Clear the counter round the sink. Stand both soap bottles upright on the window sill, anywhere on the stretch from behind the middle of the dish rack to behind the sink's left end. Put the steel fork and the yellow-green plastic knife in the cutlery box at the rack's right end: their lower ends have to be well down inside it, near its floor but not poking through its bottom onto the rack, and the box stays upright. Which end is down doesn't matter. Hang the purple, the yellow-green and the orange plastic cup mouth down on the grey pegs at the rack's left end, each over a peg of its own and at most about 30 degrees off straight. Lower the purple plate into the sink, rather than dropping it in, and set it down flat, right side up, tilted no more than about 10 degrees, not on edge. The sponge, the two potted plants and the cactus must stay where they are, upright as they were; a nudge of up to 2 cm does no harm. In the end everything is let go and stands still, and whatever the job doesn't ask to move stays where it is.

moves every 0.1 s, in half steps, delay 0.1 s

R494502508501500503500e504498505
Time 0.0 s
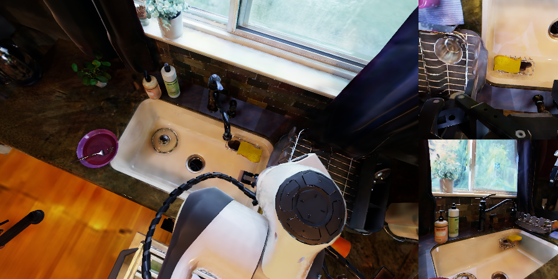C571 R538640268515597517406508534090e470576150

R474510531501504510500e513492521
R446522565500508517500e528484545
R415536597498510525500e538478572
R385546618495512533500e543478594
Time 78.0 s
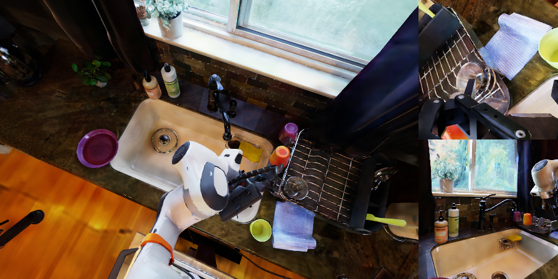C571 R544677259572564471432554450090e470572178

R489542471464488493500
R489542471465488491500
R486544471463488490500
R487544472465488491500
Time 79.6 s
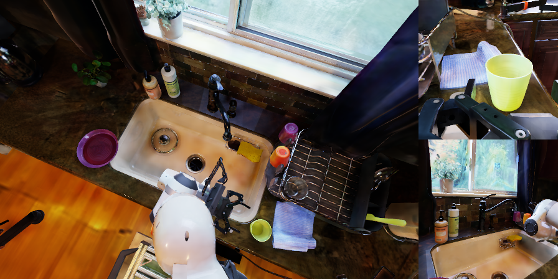C571 R536705241588523458456504410090e491583215

R499508497493496496500e497510519
R498506499493494496500
hold
R505500503
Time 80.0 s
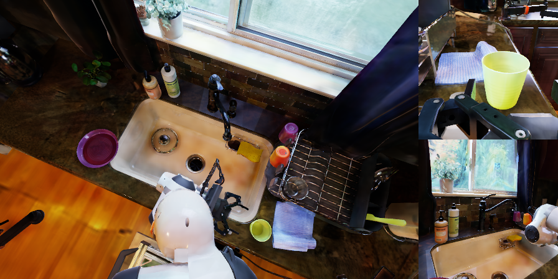C571 R535707240589519459458499409090e491585219

R505496503
R503496502
R503496502
R503496502
hold
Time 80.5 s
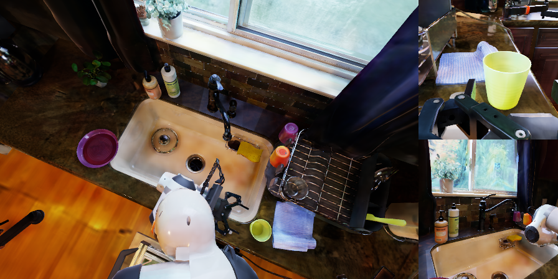C571 R535707240589519459458499409090e492586219

hold
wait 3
R518516491499502497490
R538532482497504493490
R552544477496504492493
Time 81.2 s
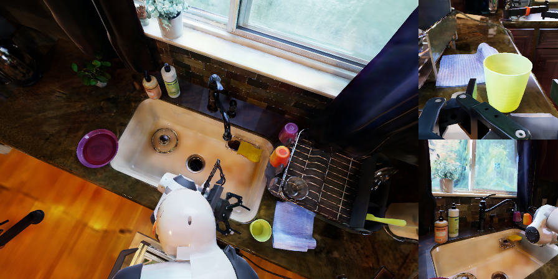C571 R538708239589517458458500409084e493587220

R546540482497504493500
R531522490499502494500
R526514491
R523512491
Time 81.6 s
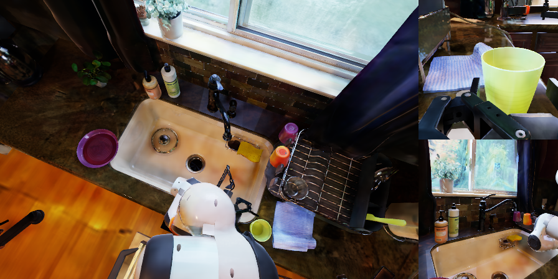C571 R546714235589512456456500410081e499593226

R522512488
R518510491
R512508493
R511508495
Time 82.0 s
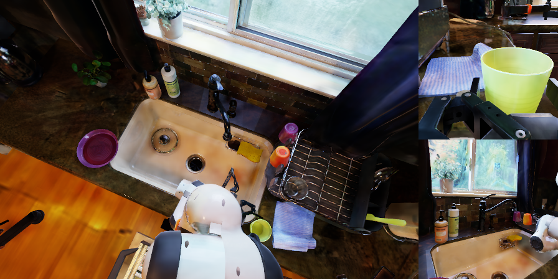C571 R550716233589512456456500410081e501594226

R511510495
R513510495
R513508495
R507506497
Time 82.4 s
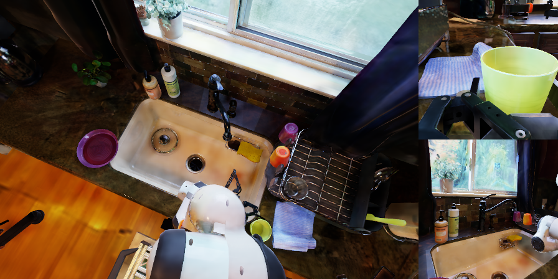C571 R553717232589512456456500410081e502594226

R501504498
hold
hold
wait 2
R499502502500500500460
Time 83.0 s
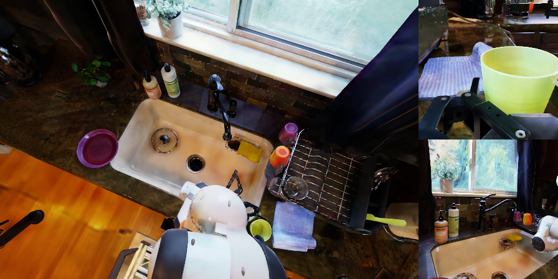C571 R553717231589512456456500410081e503594226

R499502502500500500460
R500500500500500500460
R500500500500500500460
R500500500500500500460
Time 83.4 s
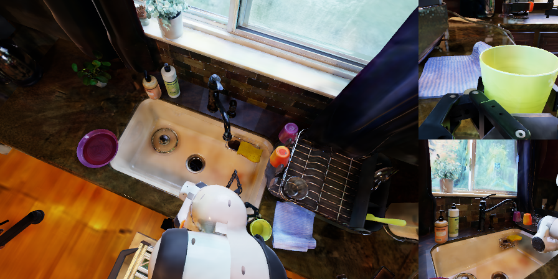C571 R553718232589512456456500410069e503594226

R500500500500500500460
R487476505
R472450513
R448422523501500503490
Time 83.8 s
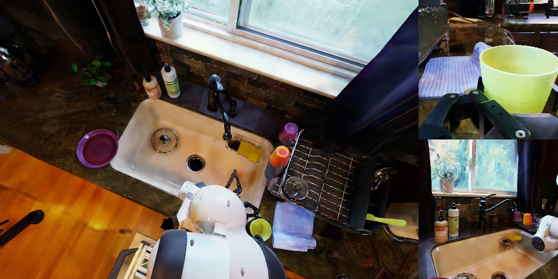C571 R552715233589512456456501410069e501593225

R435418529501498506490
R433416527502498508490
R437416525503500507490
R447410522
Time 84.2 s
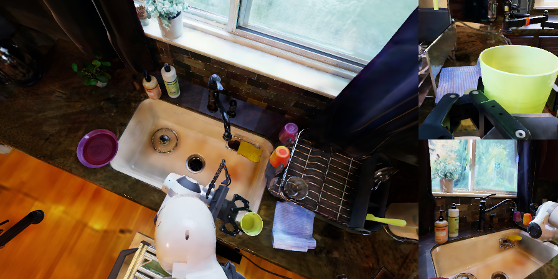C571 R540699239589516458457500409069e489582213

R449408521
R457404517
R460402516
R465414513
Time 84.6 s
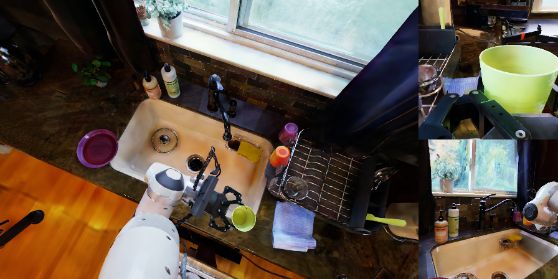C571 R530679244589517458457501410069e478575198

R469426510
R485464504
R496488499
R501504496
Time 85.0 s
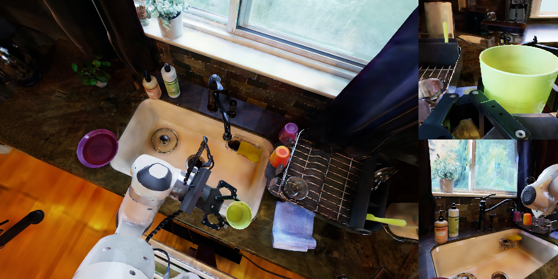C571 R525667246589517458457501410069e472573189

hold
hold
hold
R500500500e497500493
R502500501503500499490e498500496
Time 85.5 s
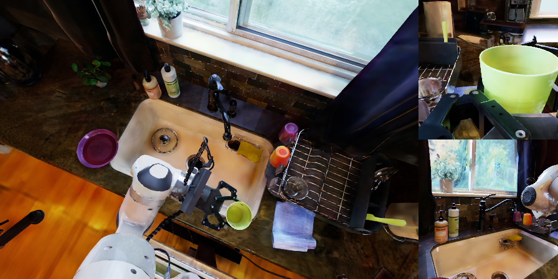C571 R525668245589517458457500410069e472573189

R502500504506500499490e501500498
R503500507511500495490e504500501
R504502508514502493490e505500503
R508502510517504492490e506500509
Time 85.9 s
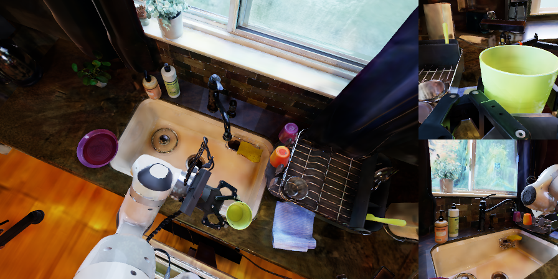C571 R525668246589518458457507410069e473573189

R509504511520504492490e509502511
R510502514521502490490e509502511
R510504514525504488490e508502513
R512504515528504487490e509502516
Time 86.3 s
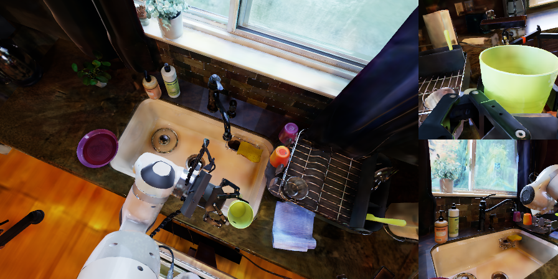C571 R527668248589518458455523414069e474573190

R513506516529506486490e511504519
R513506516532506485490e511504519
R514504519533506484490e510504521
R515502520535506480490e511504519
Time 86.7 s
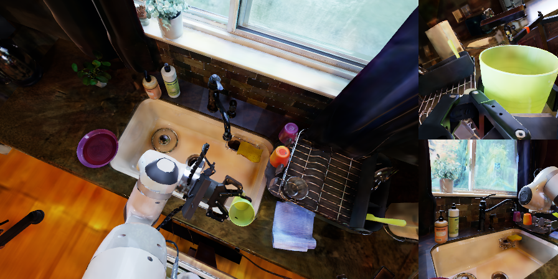C571 R529669251589519458455547424069e476574193

R517504518538506480490e512506522
R517506518538506480490e510506524
R520502521539506481490e510506521
R520506521541508479490e510506524
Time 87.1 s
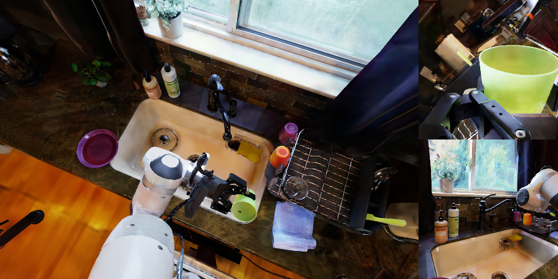C571 R533669255590517459460572443069e477575196

R523506520542508477490e509508526
R522506522543506476490e507508526
R520502521543506476490e504508522
R521502519544506477490e504508522
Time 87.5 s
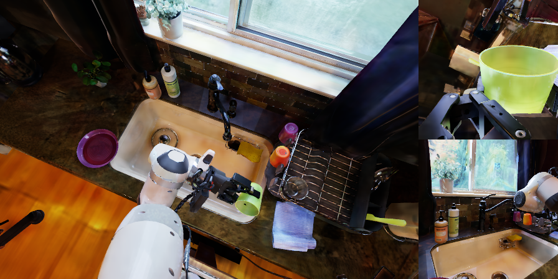C571 R537670258590516460471591471069e479576201

R524504521546506475490e505508525
R525504520544506474490e504510527
R524504521544504474490e504510527
R524502521544504474490e503510524
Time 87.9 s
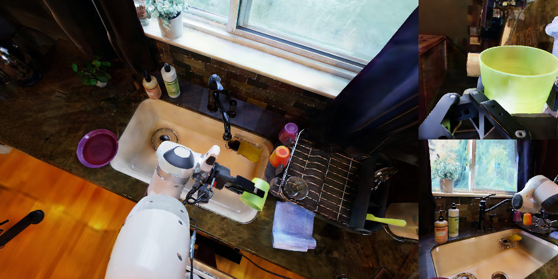C571 R542670262591513460488599505069e480577205

R525500520544504474490e502510523
R524502518545502472490e500510524
R524500518545502472490e502510523
R525498517544502474490e500510522
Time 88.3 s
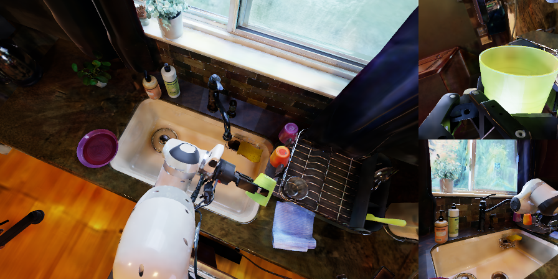C571 R547670266592508461508592538069e480579209

R524496518541500475490e500510522
R523496520541498475490e498510521
R522498517541498475490e498512521
R523496516540500476490e497512522
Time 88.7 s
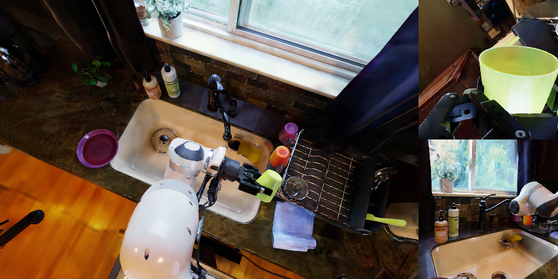C571 R552669269593503463523573565069e480581213

R520496516537498477490e495512521
R520496516535496477490e497512519
R519494515535496477490e498510518
R519494515533496479490e496510517
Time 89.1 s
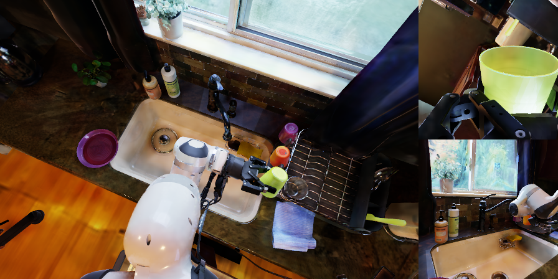C571 R556667272593498464532547582069e479583216

R517494514531496480490e494510516
R514494514527496482490e494510516
R514494512526496483490e497508512
R512492511524496485490e498506511
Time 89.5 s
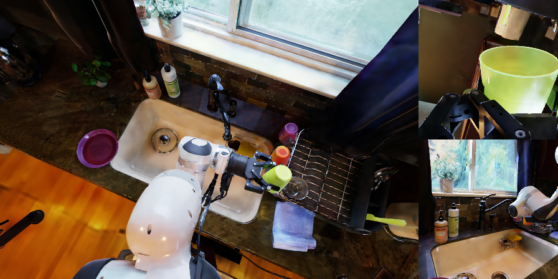C571 R559665275594492466535523591069e478585219

R510494509521496487490e496506509
R509496508517496490490e498506511
R509498508514496490490e498506511
R508500506511498491490e499506509
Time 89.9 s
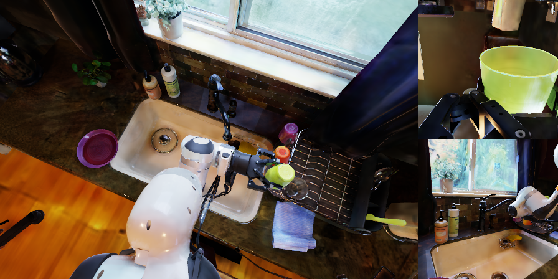C571 R561664276594489467534506594069e478585220

R506500506509498494490e499506509
R502500504e499502504
Re500500500
hold
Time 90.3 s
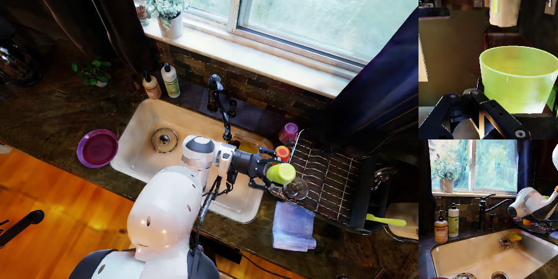C571 R562663277594488467533500594069e477586221

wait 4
R500528500
R500554500
R500570500
R499564502
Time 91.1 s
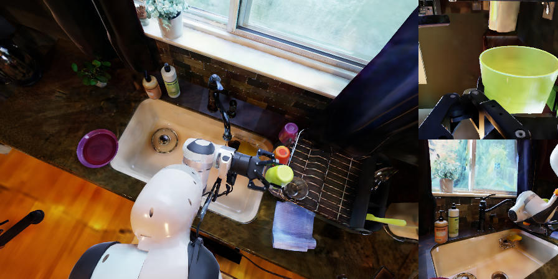C571 R562670277594488468532500595069e477589224

R499554502
R500552500
R500552500
R499552502
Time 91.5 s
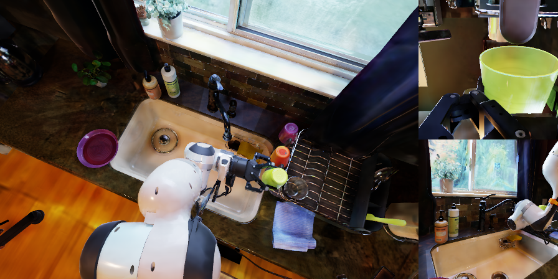C571 R562682277594488468532500595069e476595232

R499548502
R500544500
R501526498
R501520498
